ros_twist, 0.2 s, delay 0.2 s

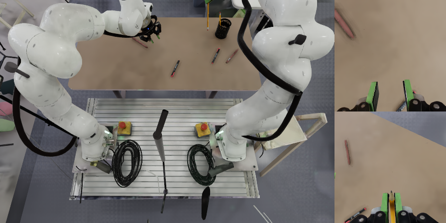R 667 -245 274, 22 57 -79, 57 -73 -37, 6. L 536 55 127, 19 -29 -94, 42 -84 34, 35. Camera -254 -18 960, 36 0 -93, 0 -100 0

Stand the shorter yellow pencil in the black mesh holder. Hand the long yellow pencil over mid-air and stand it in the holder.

right_twist: {linear: {x: 0.052, y: -0.089, z: 0.017}, angular: {x: -0.06, y: -0.35, z: 0.05}}
right_gripper: {position: 0.000}
left_twist: {linear: {x: 0.037, y: 0.057, z: -0.050}, angular: {x: 0.16, y: 0.18, z: 0.33}}
left_gripper: {position: 0.034}
